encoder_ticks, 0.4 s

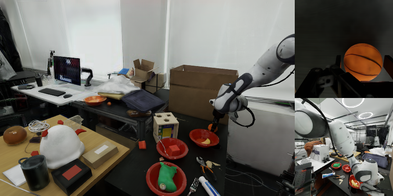R joints -36 72 4 -80 -8 162 -46, 606 -372 33, 15 -9 -98, -28 95 -13, 73. Camera 261 590 606, 69 -63 -36, -67 -74 1
1639,2864,2095,1140,1958,3893,1527,73

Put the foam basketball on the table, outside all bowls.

1639,2810,2093,1079,1957,3917,1532,88
